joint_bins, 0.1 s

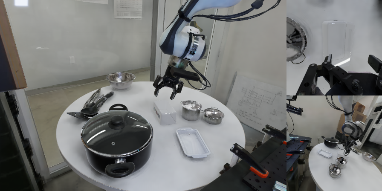R joints -8 40 6 -112 30 153 -10, 623 14 106, 9 30 -95, 31 90 31, 81. Camera 33 541 504, 74 -51 -44, -56 -83 2

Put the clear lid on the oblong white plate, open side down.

128 128 128 128 128 128 128 255
